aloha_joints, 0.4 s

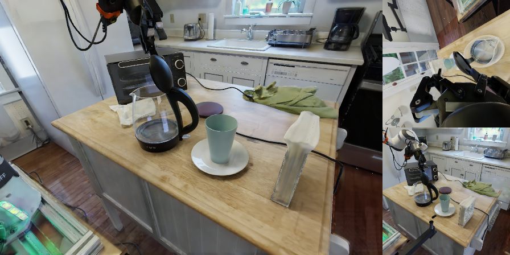R joints 10 -5 -14 -124 -43 96 37, 432 -200 298, -29 -65 -71, 31 64 -71, 88. Camera 17 -559 398, 70 46 -55, 52 -85 -4
[0.182, -0.087, -0.237, -2.156, -0.751, 1.670, 0.645, 0.99]

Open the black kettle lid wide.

[0.237, -0.109, -0.167, -2.066, -0.697, 1.508, 0.631, 1.00]
